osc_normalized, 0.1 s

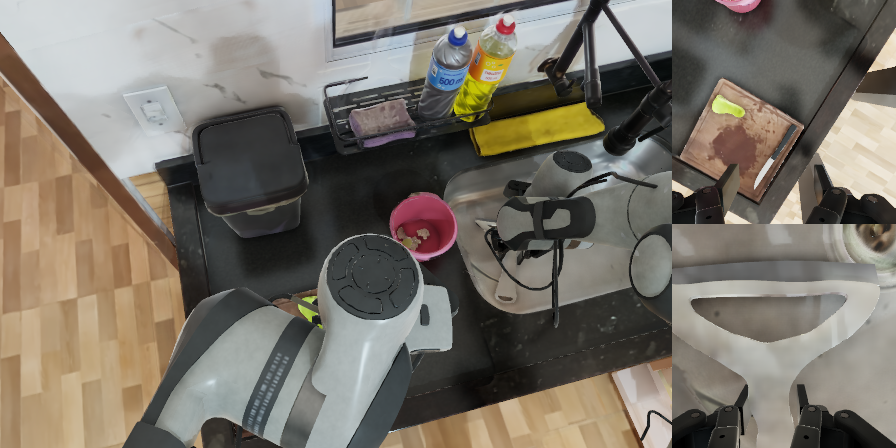R 511 -460 -121, -17 7 -98, -43 -90 1, 39. L 327 -18 326, 1 -3 -100, -86 -51 1, 66. Camera 221 41 1033, 38 -10 -92, -24 -97 0

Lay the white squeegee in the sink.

[0.002, 0.002, -0.012, 0.000, 0.000, 0.000, 1.00, 0.000, 0.000, 0.000, 0.000, 0.000, 0.000, -0.50]
